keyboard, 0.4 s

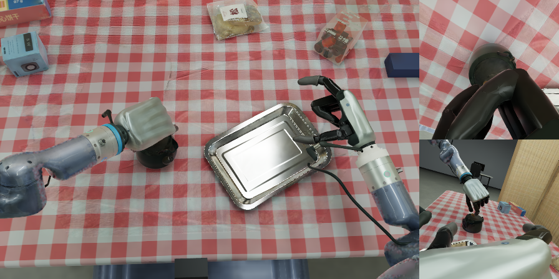R 179 675 388, -99 6 13, 11 -28 95, 94, tips 1 76 138, -9 158 143, -16 91 88, -32 91 75, -50 89 66. L -110 784 379, 1 100 0, 85 -1 53, 26, tips 8 94 111, 28 119 138, 27 87 81, 43 82 71, 59 85 60. Camera 862, 1 90 44, 100 -1 0

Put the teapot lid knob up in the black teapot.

R> z4 L> a55 r46 s15 z7
